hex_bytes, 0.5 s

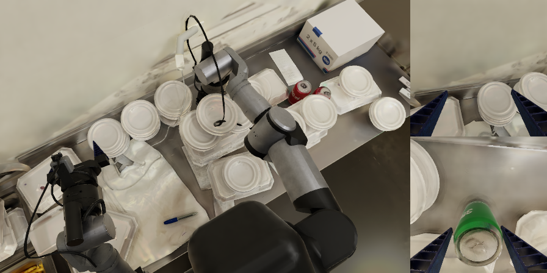R 28 968 485, -8 99 11, 82 0 58, 80. L -388 787 236, -36 28 89, 93 1 37, 103. Camera 1059, 0 94 33, 100 0 0

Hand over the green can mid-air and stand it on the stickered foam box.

80D7F97F880980E7F6798800800800800800800000
